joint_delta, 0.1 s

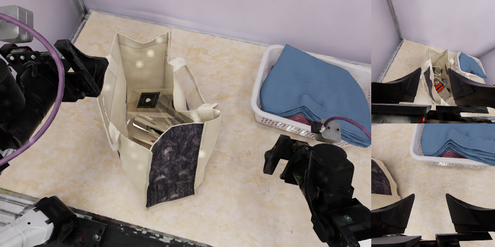R joints 25 55 34 -13 11 19, 280 -196 143, 80 18 -57, 9 -98 -18, 87. L joints -24 45 68 -33 -24 -22, 263 246 391, 99 -1 -17, 4 -95 31, 76. Camera -11 -4 801, 44 9 -89, 24 -97 2

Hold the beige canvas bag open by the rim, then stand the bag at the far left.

R568567666403507488500 L544526545419571478499
